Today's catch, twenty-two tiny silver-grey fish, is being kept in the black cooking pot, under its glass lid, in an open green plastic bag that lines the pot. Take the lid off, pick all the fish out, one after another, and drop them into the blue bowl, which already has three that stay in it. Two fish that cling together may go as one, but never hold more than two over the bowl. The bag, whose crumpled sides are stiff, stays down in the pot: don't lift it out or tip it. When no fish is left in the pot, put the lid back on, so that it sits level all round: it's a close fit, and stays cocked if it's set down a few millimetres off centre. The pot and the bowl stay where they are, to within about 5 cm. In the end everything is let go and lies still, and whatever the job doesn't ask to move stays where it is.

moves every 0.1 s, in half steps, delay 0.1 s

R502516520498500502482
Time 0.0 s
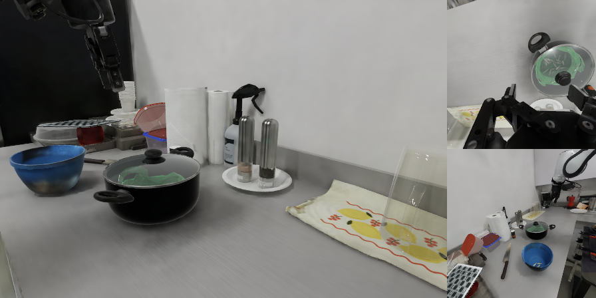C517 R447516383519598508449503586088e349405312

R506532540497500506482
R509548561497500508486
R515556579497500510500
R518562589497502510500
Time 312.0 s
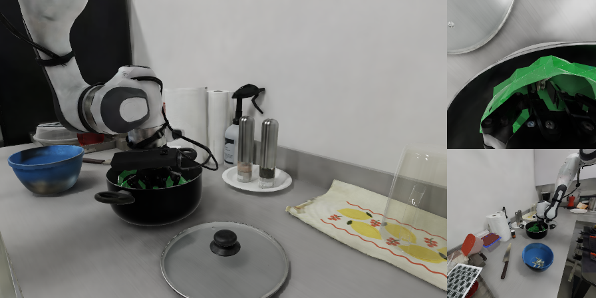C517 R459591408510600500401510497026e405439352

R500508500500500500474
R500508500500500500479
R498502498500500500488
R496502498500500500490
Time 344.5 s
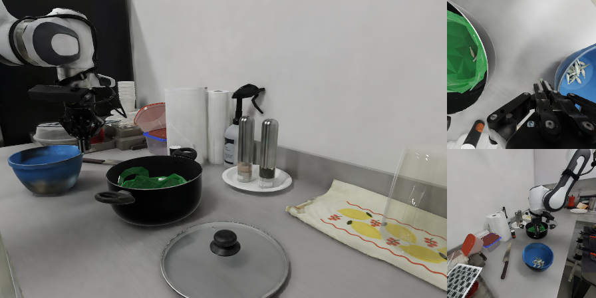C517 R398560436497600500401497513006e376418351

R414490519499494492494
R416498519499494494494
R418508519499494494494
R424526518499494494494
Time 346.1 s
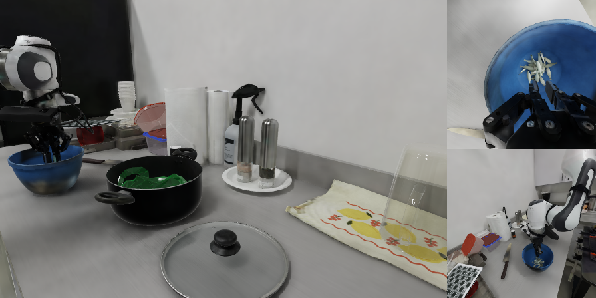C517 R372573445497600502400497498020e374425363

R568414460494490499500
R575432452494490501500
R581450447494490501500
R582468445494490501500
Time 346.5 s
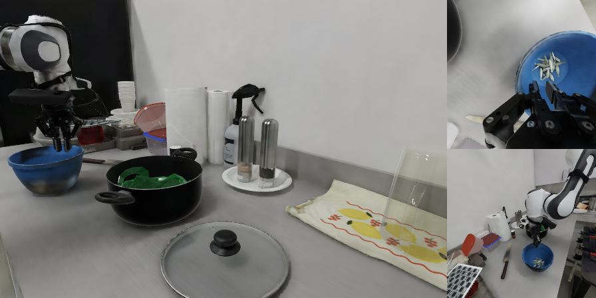C517 R384562442496600502400497493020e375420354

R583480447494490501500
R581486449494490503500
R581488451494490503500
R581488453494490503500
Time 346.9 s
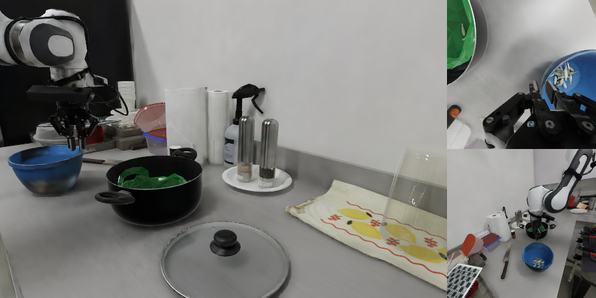C517 R396561437495600501401496489020e378419350

R584488455494490503500
R584486459494490503500
R586486462494490503500
R589488464496490502500
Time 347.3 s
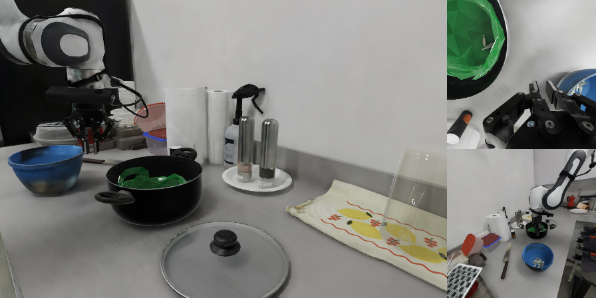C517 R411560430494600500401494484020e382419347

R589490464496490502500
R591494466494490505500
R591498466494490505500
R589508470494490505500
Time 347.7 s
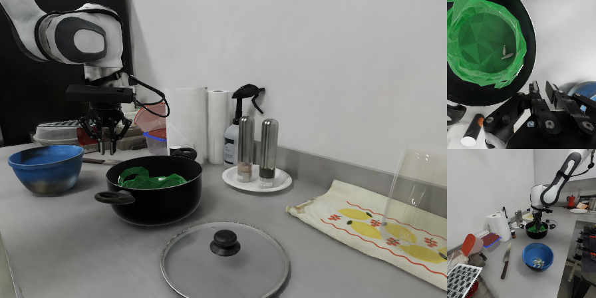C517 R424559425494600500402494480020e386420344

R588518472494492505500
R560518481494494505500
R553528484494494505500
R545534487494494505500
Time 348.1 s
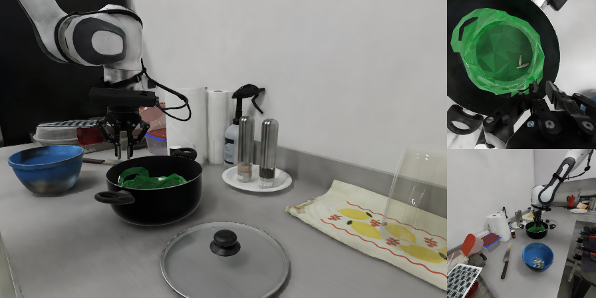C517 R435561421492600500403492477020e391422344

R543534487494494505500
R537528488494494503500
R533528488494494503500
R529524491494494501500
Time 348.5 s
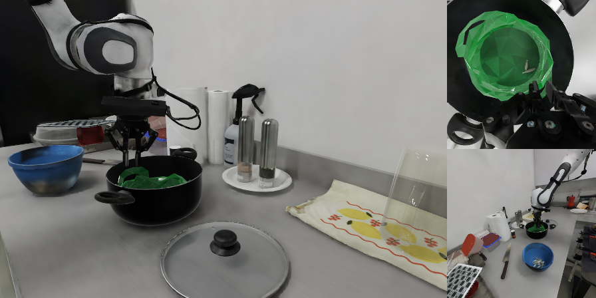C517 R439566420490600500404490475020e395425344

R525522491494494501500
R525520491494496499500
R525520489494496499500
R525520489494496499500
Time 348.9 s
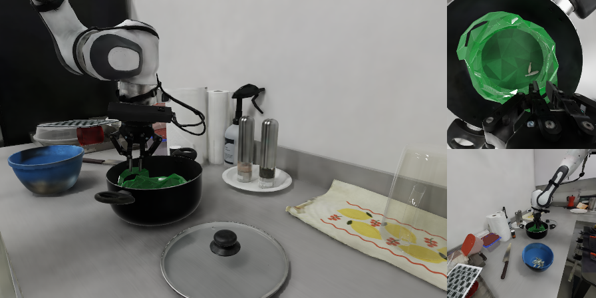C517 R441568419489599499404489474020e397427345

R525520489494496499500
R523518491496496498500
R519512494496496498500
R515508494496496498500
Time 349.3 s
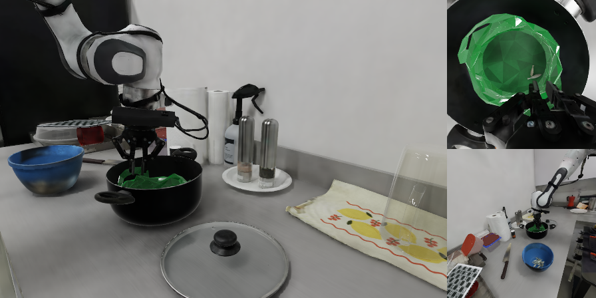C517 R443570418489599499404489473020e399429345

R513504495496496496500
R511504495496496496500
R511502495496498496500
R510502497
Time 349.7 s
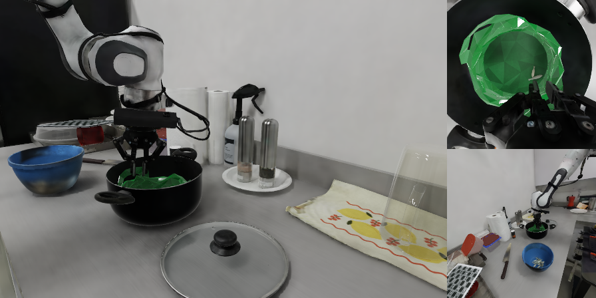C517 R444571418489599499405489471020e399429345

R508502497
R504502498
hold
hold
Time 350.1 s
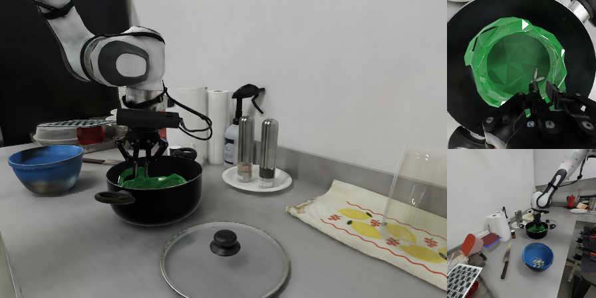C517 R445571418490599498405490471020e400430346

R496500500
R496498502
hold
hold
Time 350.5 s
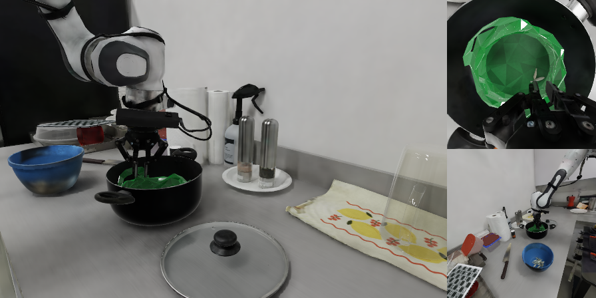C517 R444571418490599497405490472020e400430346

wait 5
R498522498500498500500
R498546498500494500500
R496568498500494500500
R496582502502494500500
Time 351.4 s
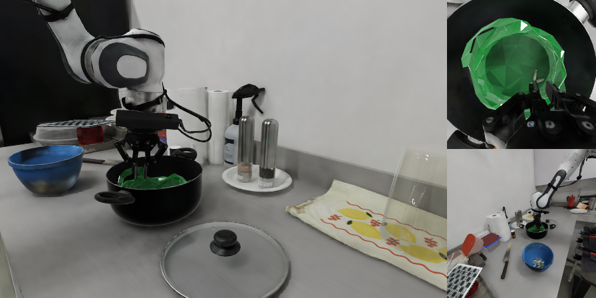C517 R444573417490599496405489471020e400431347

R497578508
R499570510
R499560510
R501552510
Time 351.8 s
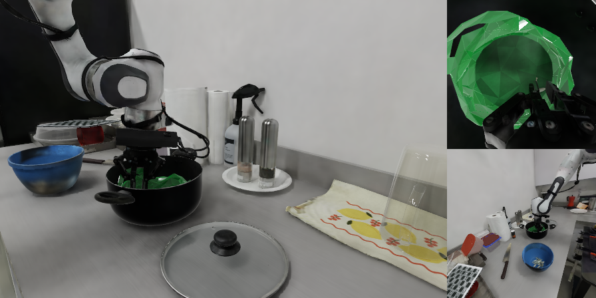C517 R443584416489599495406488469020e404436350

R501536510
R503524512
R503514512
R505508511
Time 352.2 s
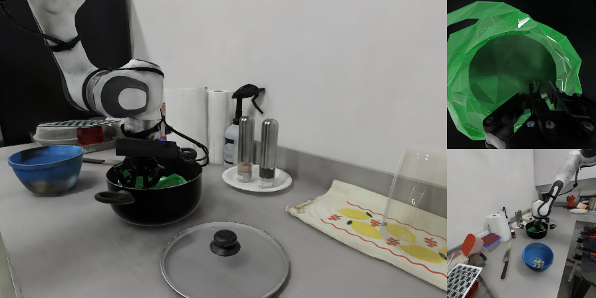C517 R442588416489599495406488469020e405439351

R505508511
R503508510
R503512508
R500514504
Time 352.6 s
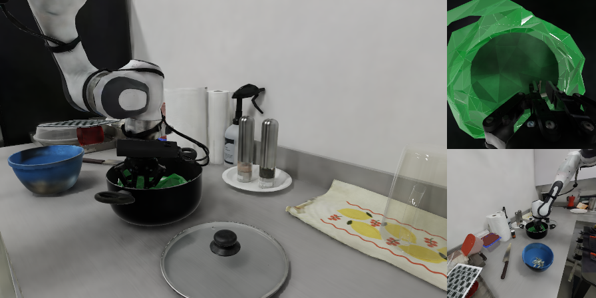C517 R443589417490599496406489469020e406439351

R500514502
R500512502
R500512502
R500510502
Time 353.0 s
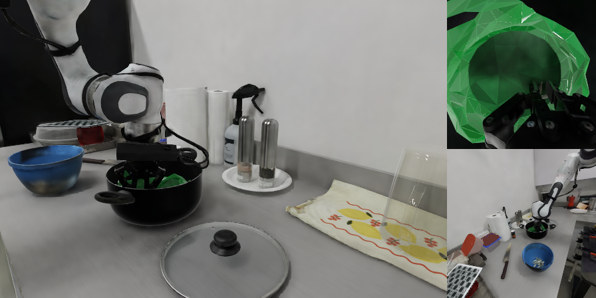C517 R443591417490599496406490469020e406440352

R502508502
R502508502
R502508502500500500480
R500506500500500500480
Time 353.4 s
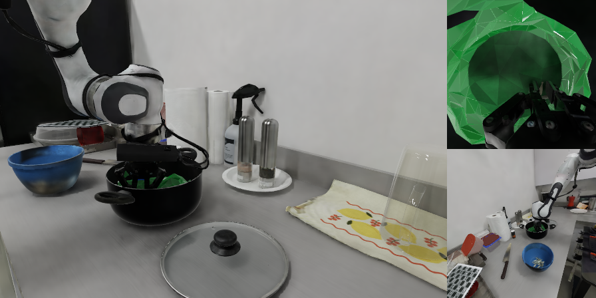C517 R443591417490599496406490469016e406441352

R500506500500500502484
R498506500500500502495
R500480502
R502454504
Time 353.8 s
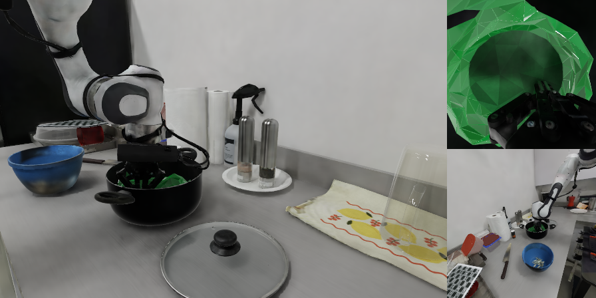C517 R443591417490599497406490469003e406441352

R504420516502500498500
R502388522502500496497
R497358530501500492497
R492342535501500490497
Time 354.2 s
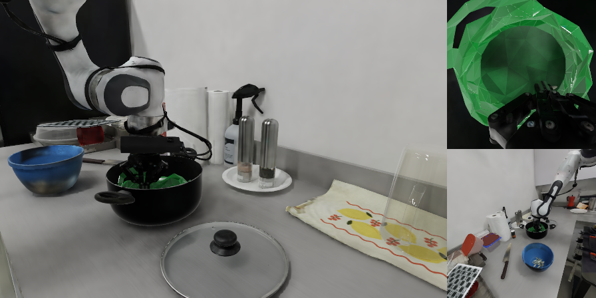C517 R446582422494600499405494468003e403437351

R487346532501502490497
R483358526501502492497
R479400508
R477440492
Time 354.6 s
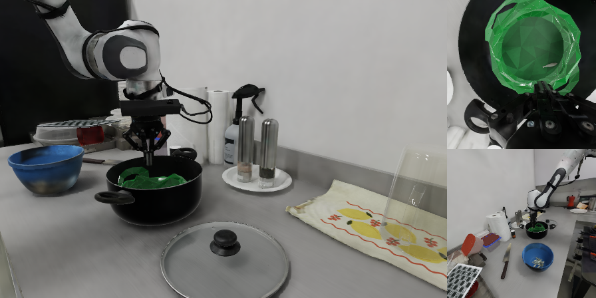C517 R448565429501600501405501468003e397429349

R476470481
R478486478496502504497
R478488480497502506497
R482486484
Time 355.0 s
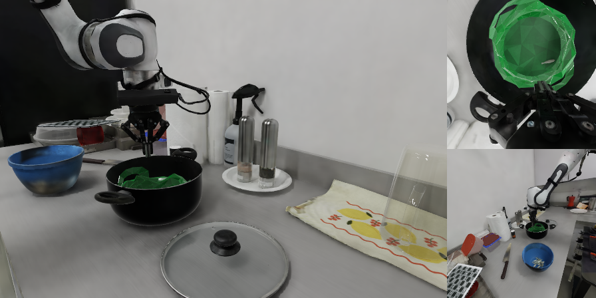C517 R446561429501600500405501469003e394426348

R489484489
R493486495
R498492496
hold
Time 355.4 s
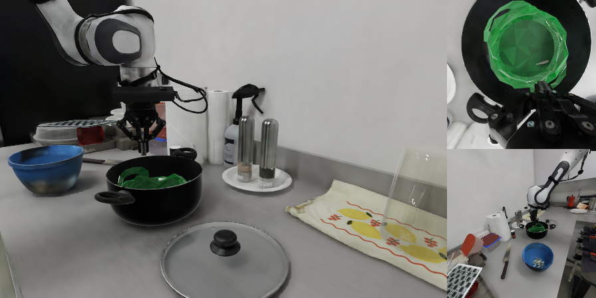C517 R444559427500600499405500470003e393425347

R502504500
R504506502
R502504504
R503504506
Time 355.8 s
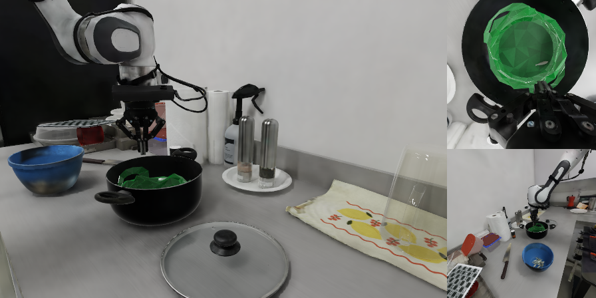C517 R445559427500600499405499469003e393425346

R503504506
R503504506
R503504506
R503504506
R477504511500508500497
R452504517500518500497
R426502522500526498497
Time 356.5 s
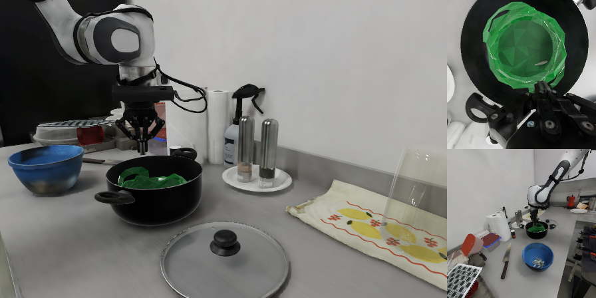C517 R443559427499600499405499470003e392425347

R406500524500532498497
R400496523502536496497
R399492517502538496497
R403488513501538494497
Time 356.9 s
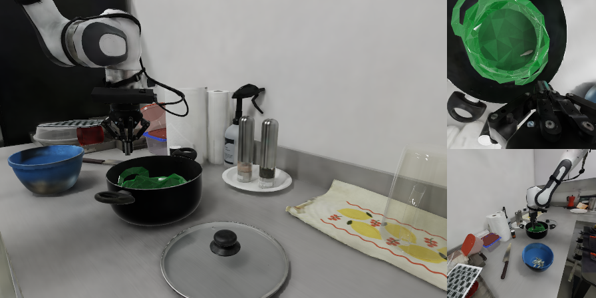C517 R429561432497600499401497485003e389424349

R405486510501538494497
R407484510501538494497
R406486508501538494497
R408486508501538494497
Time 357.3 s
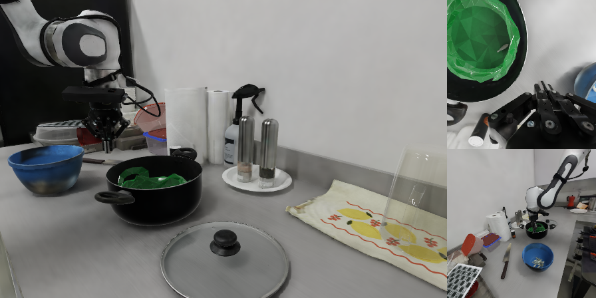C517 R416561435497600499400497499003e384422351

R409486510501538494497
R409488510501540494497
R411488510501540494497
R411488510501540494497
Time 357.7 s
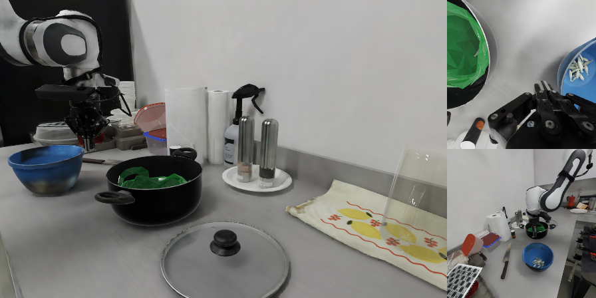C517 R399561439497600499402497518003e378420353

R413488510501538494497
R415496511501538494497
R417504511501538494497
R423522510503540494497
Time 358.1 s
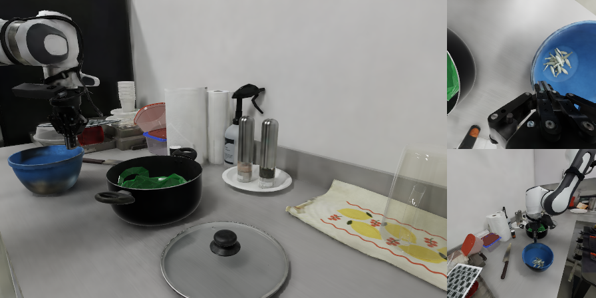C517 R385561442497600498406498534003e373419355

R429536510503540494497
R443558508503538494497
R453576509501536494497
R467588510501536494497
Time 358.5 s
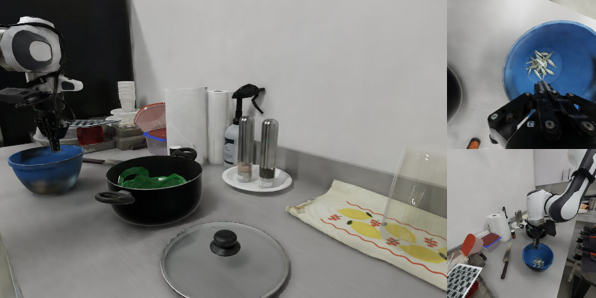C517 R373567443498600499413498550003e369421360

R477592511501534494497
R491566511501526494497
R502536514501516494497
R517488512503516494531
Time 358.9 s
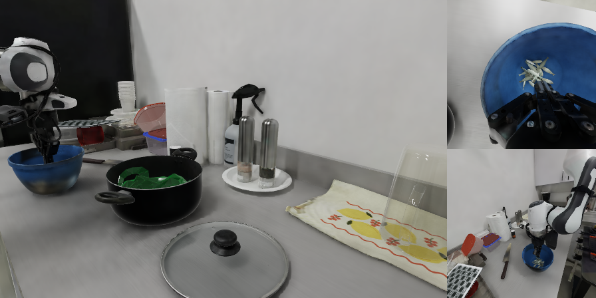C517 R369578442497600498421499561003e369426365

R529452511503522494531
R541426504503528494528
R547410491502532496518
R560408477502534496508
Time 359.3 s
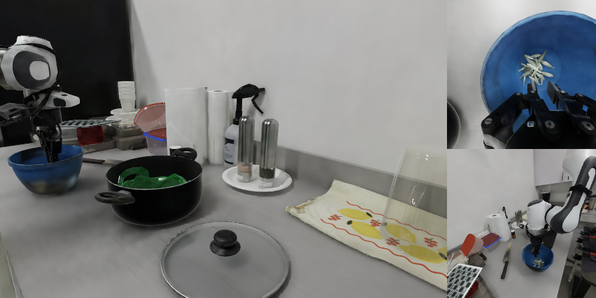C517 R373572445498600501427498568034e369424364

R567414467500534496500
R576432456500534496500
R579448451500534498500
R585466448500536498500
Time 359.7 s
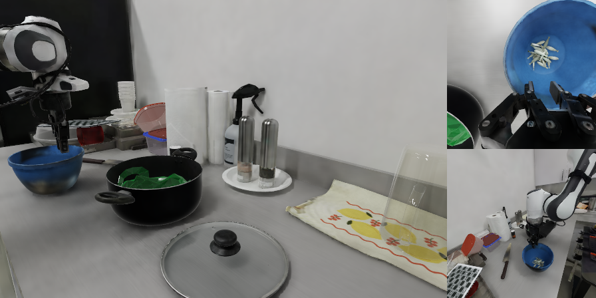C517 R383562443498600502438497578034e369419357

R587478448498536498500
R587486450498536498500
R585488452498536498500
R584490455500536498500
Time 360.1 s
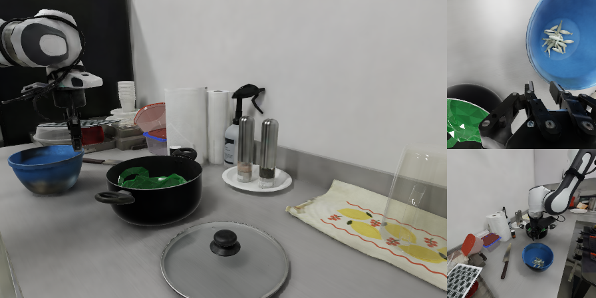C517 R397561438498600503451497587034e371418353

R584488455500536498500
R584488457500536498500
R586488458500534498500
R586488460502534498500
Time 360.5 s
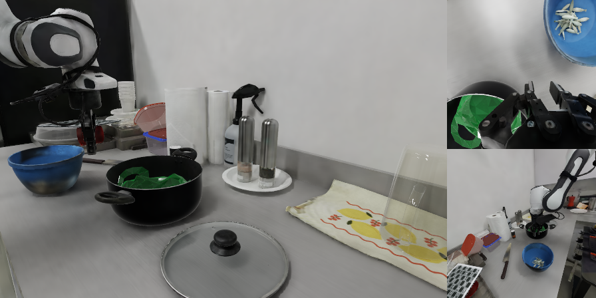C517 R410561432499600503465497594034e374418351

R587488464502536498500
R589488468502536498500
R589488470502536498500
R590496472502536500500
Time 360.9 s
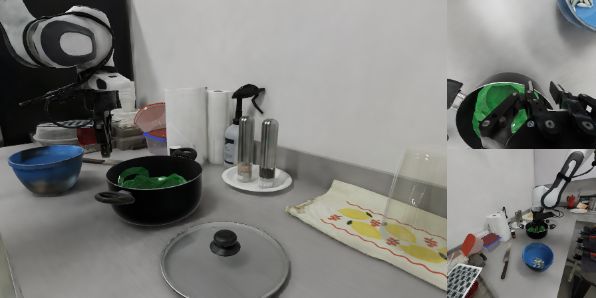C517 R421560427499600504478496598034e377418350

R588506472500534500500
R563510483500526500500
R553524486498524500500
R543532491498524500500
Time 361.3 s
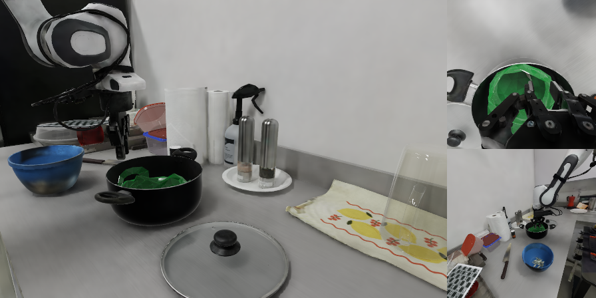C517 R433560422499600505493495600034e380419349

R542536493500522500500
R536530496500518498500
R532530501500516498500
R528528501500516498500
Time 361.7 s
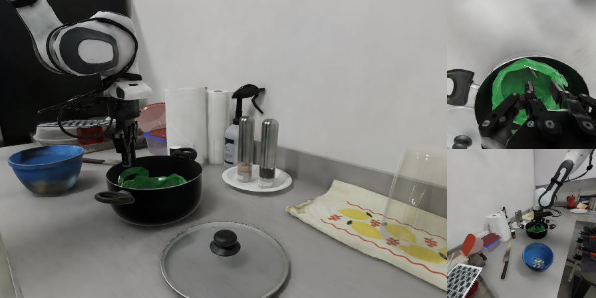C517 R437565421499600504500496600034e383422351

R525526503502516498500
R523524504502514496500
R522522502502514496500
R520522502502512496500
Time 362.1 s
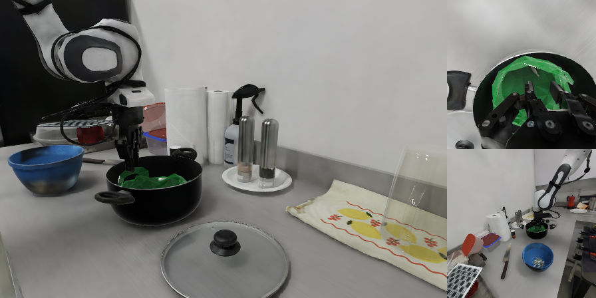C517 R439568420499600505505495600034e385423353

R520520502500512496500
R518518502500510496500
R518512502500510496500
R514506502502508496500
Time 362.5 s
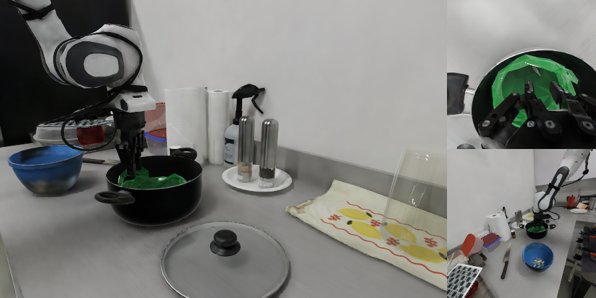C517 R440570420499600505507495600034e386425354

R512504503502506496500
R512502503500506498500
R510502503500506498500
R510502501
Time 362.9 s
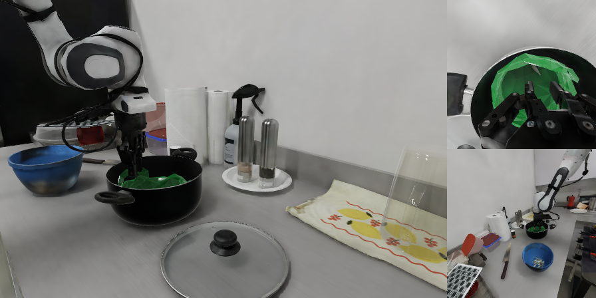C517 R441571420499600505509495599034e386425354

R506502501
hold
hold
hold
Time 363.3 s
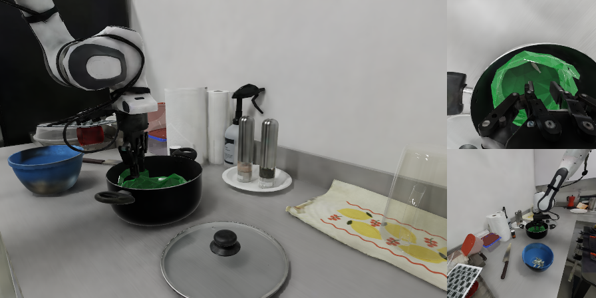C517 R442571420500600505511495599034e387426355

hold
hold
hold
hold
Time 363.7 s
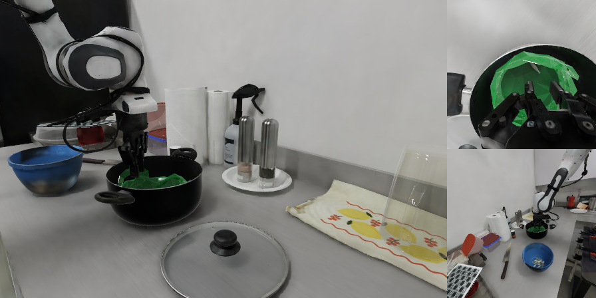C517 R442571421500600505511495599034e387427356

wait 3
R500522500
R498546502
R498570502
R498586504
R501592506
R501590510
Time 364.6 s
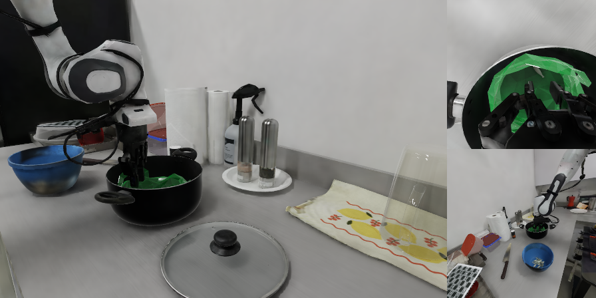C517 R441581420500600505511495599034e390431359

R501562510
R501536510
R501514510
R501500508
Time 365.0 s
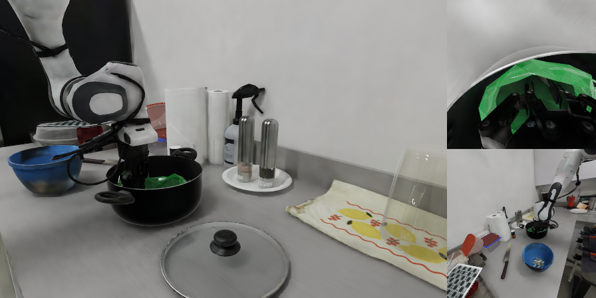C517 R441590420500600504510496599034e393436363

R501498506
R496500504
R494504501
R494508501
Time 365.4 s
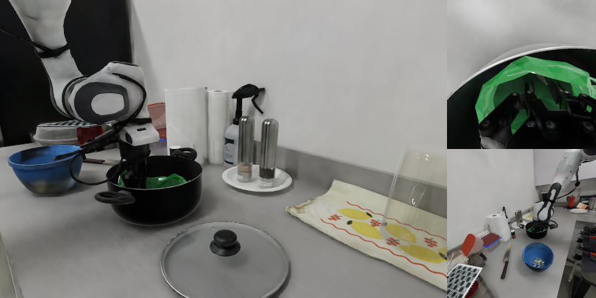C517 R442589421501600505510495599034e393437363

R488508501
R484506500
R478504502
R474504501
R478504498
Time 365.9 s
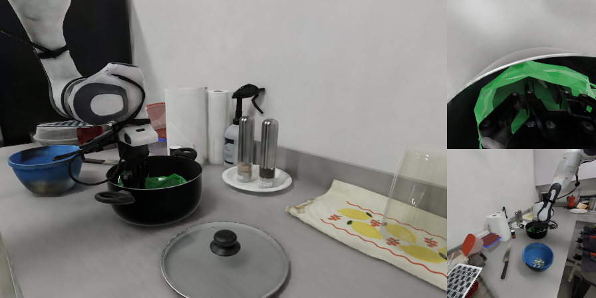C517 R440590422500600505510495599034e393437364

R481504496
R487502493
R487502493
R487502493
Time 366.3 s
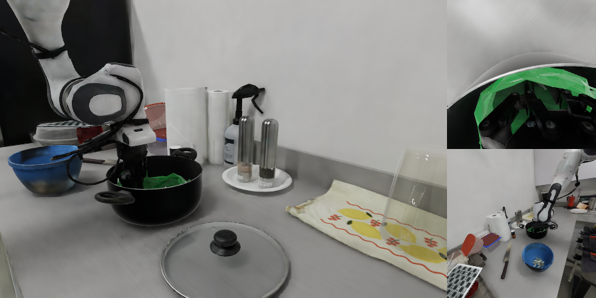C517 R439590422500600505510495599034e392437364

R487502493
R489502495
R492502497
R494506499
